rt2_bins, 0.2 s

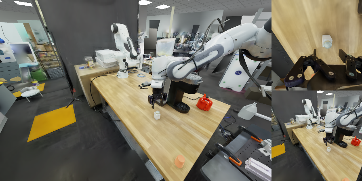R 541 299 117, -17 3 -99, -7 -100 -1, 68. Camera 158 660 545, 78 -38 -50, -44 -90 0

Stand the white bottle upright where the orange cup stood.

0 128 128 127 128 128 128 57
